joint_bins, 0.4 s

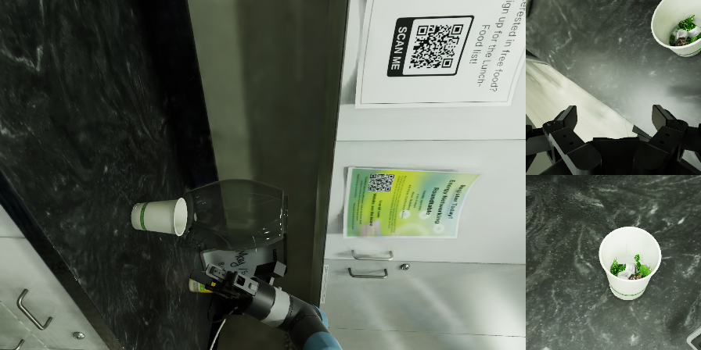R joints -219 -88 118 -100 -57 -57, 465 -31 189, 13 60 -79, 25 -79 -56, 85. Camera 185 573 369, 67 -74 -9, 6 -7 100

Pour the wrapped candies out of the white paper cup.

111 158 130 116 163 50 255
